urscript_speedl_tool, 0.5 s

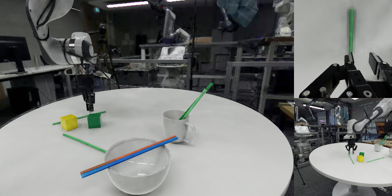R -284 275 772, 2 100 -3, 57 -3 -82, 33. Camera 317, -1 28 96, 100 2 0

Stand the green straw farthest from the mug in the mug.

speedl(in_tool([0.000, 0.001, 0.002, 0.00, 0.00, 0.00]), a=5)
rq_move(157)
